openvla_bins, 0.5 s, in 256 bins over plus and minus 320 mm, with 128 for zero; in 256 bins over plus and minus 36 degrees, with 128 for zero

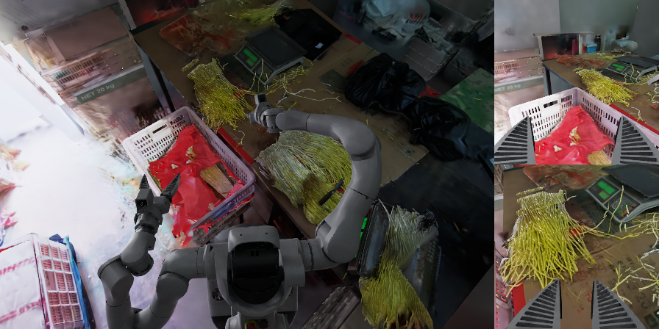R 31 -255 1276, -21 -26 94, 97 -20 16, 44. L -325 47 984, -4 -66 75, 100 -5 1, 119. Camera 1179, -1 -46 -89

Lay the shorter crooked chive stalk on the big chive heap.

113 166 137 102 153 146 96 128 128 128 128 128 128 252
